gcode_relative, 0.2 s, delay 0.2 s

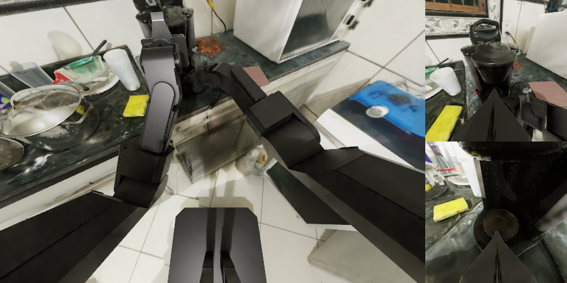R 728 132 226, 46 79 -40, 86 -51 0, 0. L 658 150 379, 96 13 -24, 13 -99 1, 0. Base. Camera 217 24 579, 51 0 -86, 0 -100 0

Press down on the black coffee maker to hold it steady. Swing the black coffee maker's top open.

T1 G91 G1 X0.8 Y-0.1 Z-2.6 A0.2 B-0.2 C-0.1 S0.0
T2 G91 G1 X13.0 Y0.8 Z0.3 A0.6 B0.4 C0.4 S0.0
